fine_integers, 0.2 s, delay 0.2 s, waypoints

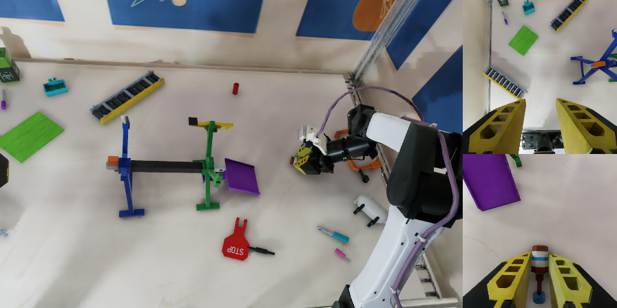R 404 -301 16, 16 67 -73, 96 -27 -3, 21. L 254 316 241, 47 0 -88, 0 -100 0, 41. Camera -1 -2 699, 53 -14 -84, -8 -99 12
40370,-30139,1555,-20430,-15249,-7833,2137,25367,31589,24085,-30474,-35,-7634,4148

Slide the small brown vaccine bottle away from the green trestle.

38319,-30987,2966,-20031,-15567,-8337,948,25361,31547,24116,-30468,-48,-7590,4166
